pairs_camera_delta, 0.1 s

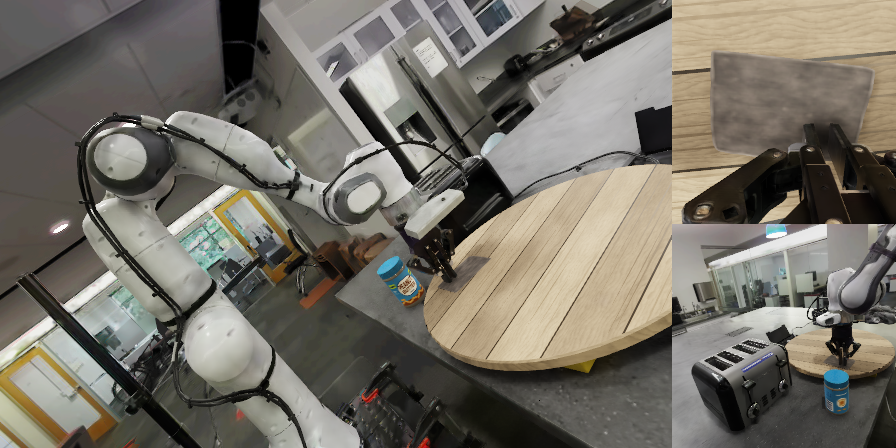R 253 115 784, 59 79 17, -74 61 -28, 15. Camera 432, -62 -77 -15

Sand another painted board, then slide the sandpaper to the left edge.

position x=+14 y=-14 z=+25 rotation rx=-0.2 ry=-0.6 rz=+1.0 grip=-1
